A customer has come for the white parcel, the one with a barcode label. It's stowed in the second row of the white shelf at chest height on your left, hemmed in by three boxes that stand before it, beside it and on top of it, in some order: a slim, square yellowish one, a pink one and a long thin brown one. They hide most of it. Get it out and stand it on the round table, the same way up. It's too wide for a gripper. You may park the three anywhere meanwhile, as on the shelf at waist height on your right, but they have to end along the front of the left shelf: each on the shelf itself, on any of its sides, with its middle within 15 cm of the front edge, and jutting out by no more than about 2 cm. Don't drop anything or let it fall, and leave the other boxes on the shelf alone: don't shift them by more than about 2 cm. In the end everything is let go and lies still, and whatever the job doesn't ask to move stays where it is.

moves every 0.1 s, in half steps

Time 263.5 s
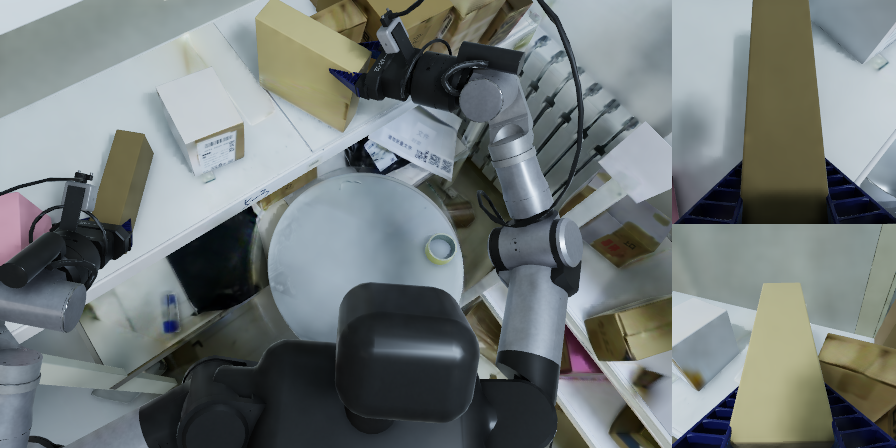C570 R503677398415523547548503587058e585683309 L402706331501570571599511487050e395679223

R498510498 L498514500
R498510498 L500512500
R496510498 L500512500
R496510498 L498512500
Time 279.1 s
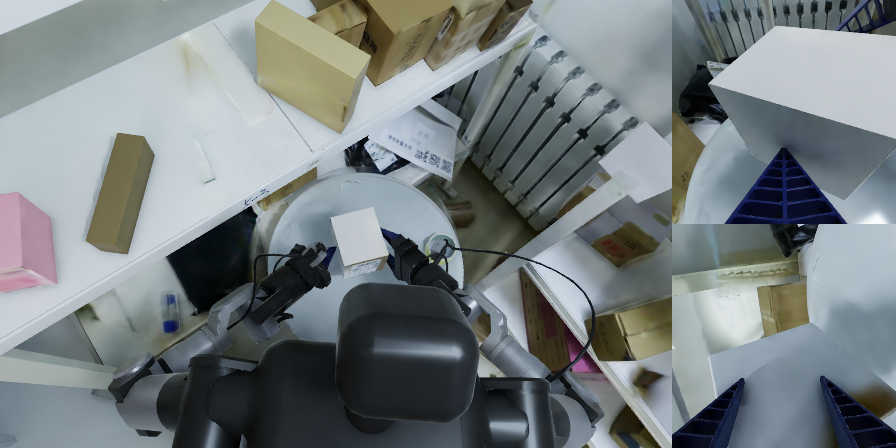C570 R533791348451542577513590459071e609738246 L506793342566539565567509426000e417737255

R494564468498502504500 L520556475
R494562474 L521552479
R494564476 L521556481502504496500
R492566476 L519558483
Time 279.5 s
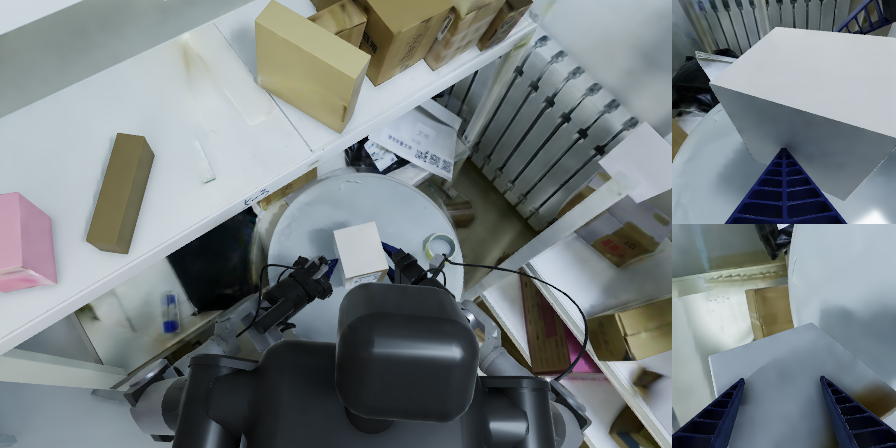C570 R535805344452542577512590458071e604741242 L508806339567539563566509425000e423742252

R489564481498500500500 L517558487
R489560485 L517554489
R487554487 L514548495
R485550489 L514544497
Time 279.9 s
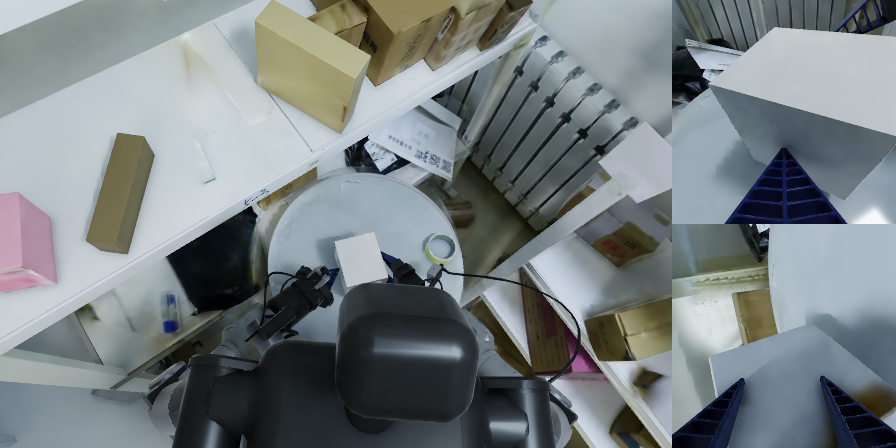C570 R536817342454543577512590457071e599744244 L509819336567539563566508425000e431746252

R486544493 L512538499
R486542493 L514534499
R486534495 L514528501
R486530495 L512522503
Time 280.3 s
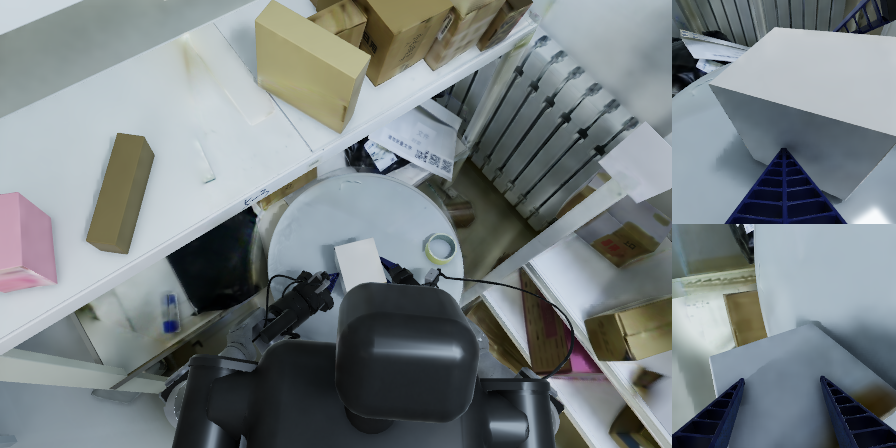C570 R536826341454543577512590457071e594745248 L509828335567539563566508425000e438748254

R484522497 L512516503
R484518497 L512512503
R494510496 L498506498
R504506496 L484500493
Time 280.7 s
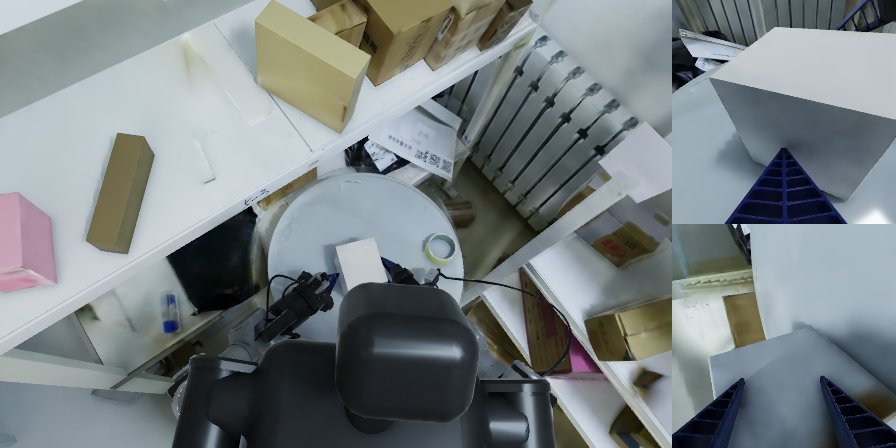C570 R537829342453542578511590458071e592746251 L508830336568537563565508425000e440749255

R506504496 L486498493
R516482501 L483482491
R522460505 L477460489
R514470503 L484472493
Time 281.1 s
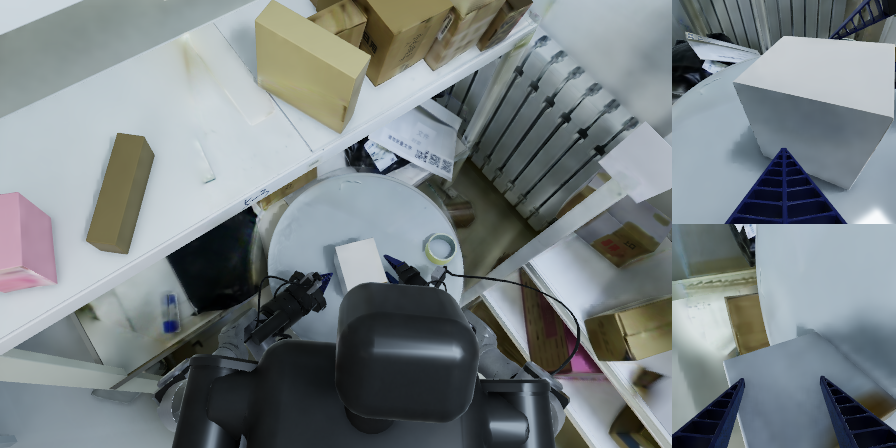C570 R541825343453543577512590458071e597744250 L504825335568537563565509425000e434747253

R498490498 L500490494
R496500496 L504500496
R498502496 L502502496
R496500496
R498500498
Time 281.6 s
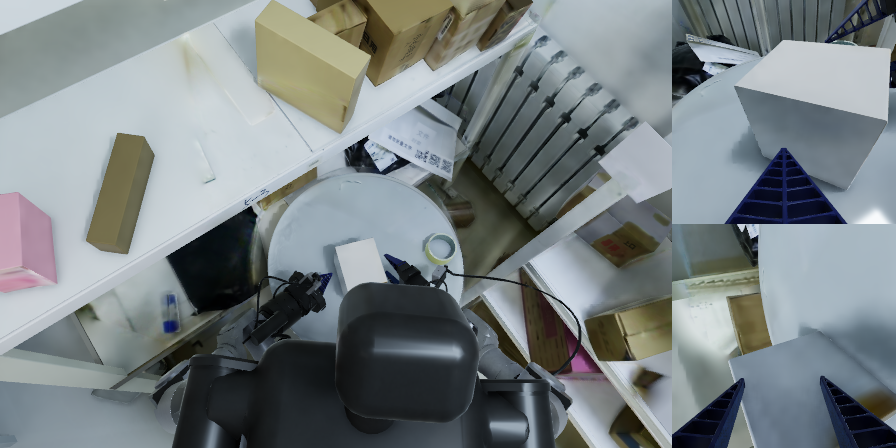C570 R541824343452542577512590458071e598744250 L504824334568537563565508425000e433747252

R498500498
hold
hold
R515480491500500502533 L483480489500502500540
R531460484500500502533 L465462480500502500540
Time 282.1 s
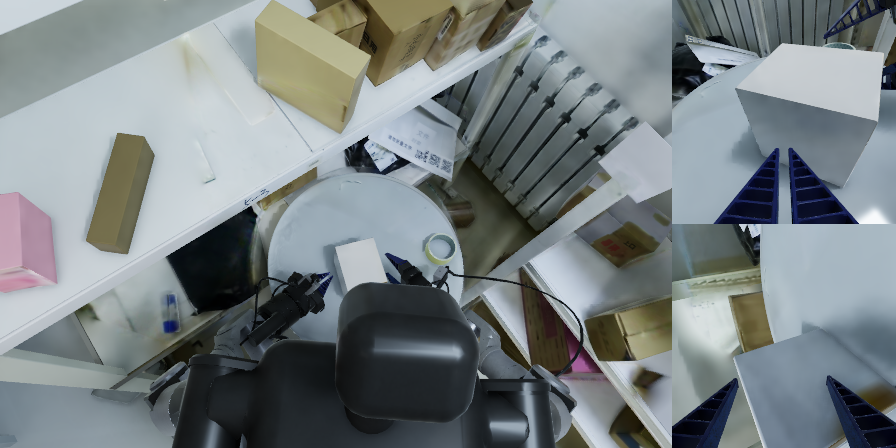C570 R543821341452542577511590457091e601742248 L502822333569537563565508424021e429745251

R537452484500502500520 L457454479500500502540
R527450486 L466452478500500500540
R519456489 L473456486500500498540
R517464491 L477464489500500500540
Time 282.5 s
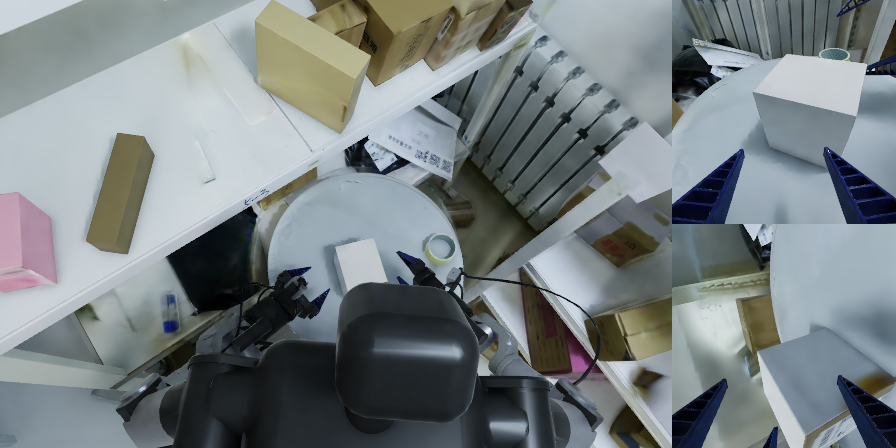C570 R548813338453542577511590457102e609738242 L495813329569538562565508424083e420740245

R508480493 L488480497502500500527
R504494498 L494492500500500500512
hold
hold
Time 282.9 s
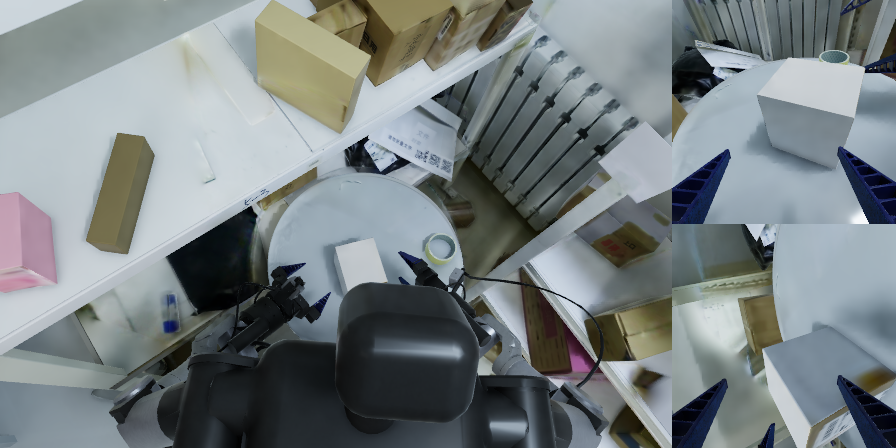C570 R549811338452542577510590457102e610737241 L494812328569538562565508424102e418738245

hold
hold
hold
hold
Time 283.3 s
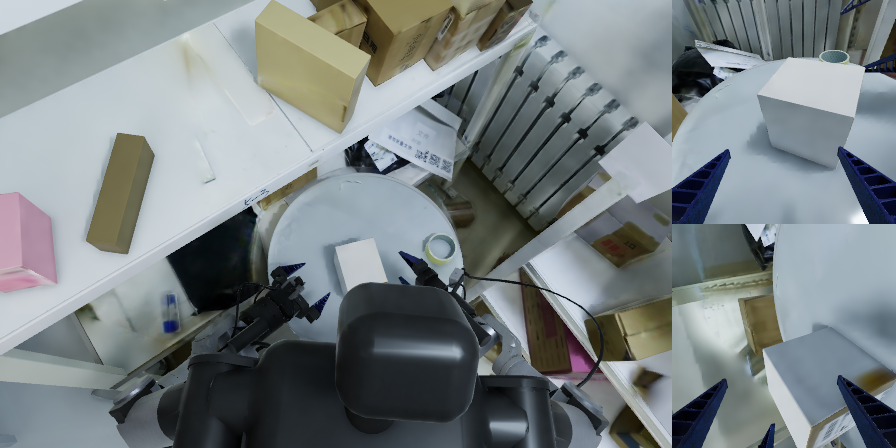C570 R549811338453542577510590457102e610737241 L494812328569538562565508424102e418738245

hold
hold
hold
hold
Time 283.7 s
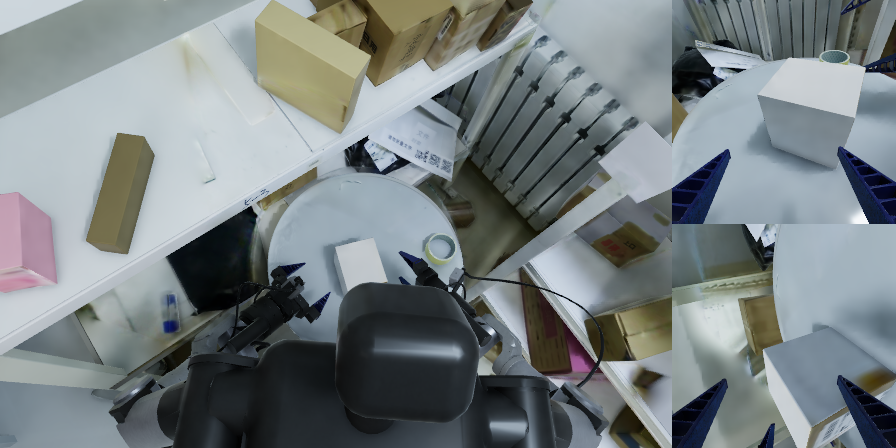C570 R549811338453542577511590457102e610737241 L494812328569538562565508424102e418738245

hold
hold
hold
hold
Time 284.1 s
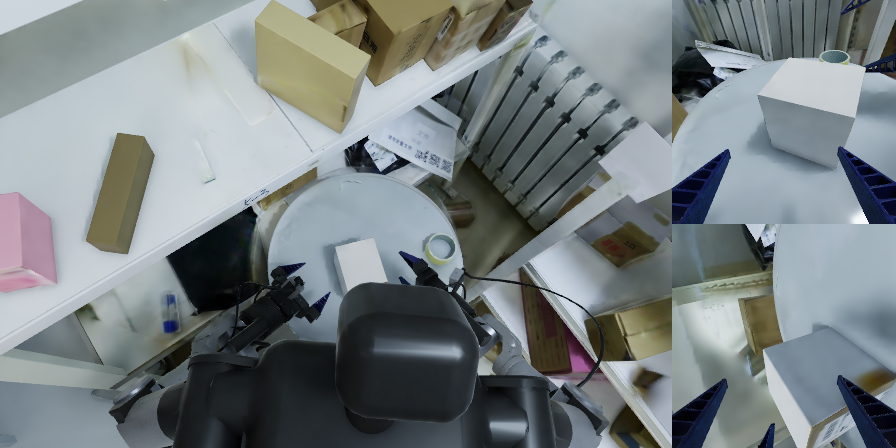C570 R549811338453542577511590457102e610737241 L494812328569538562565508424102e418738245

done
